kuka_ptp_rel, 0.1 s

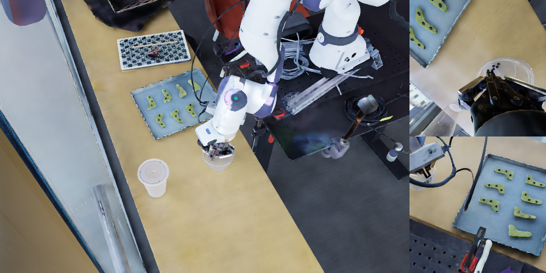R joints 23 51 -7 -118 -35 173 1, 531 155 17, 14 -12 -98, -76 62 -18, 7. Camera 849 869 1241, -22 -54 -82, -93 38 0

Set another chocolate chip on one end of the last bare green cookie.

PTP_REL {A1 0.19, A2 -0.33, A3 -0.07, A4 -0.38, A5 -0.03, A6 0.00, A7 0.15}
GRIP(0.4)
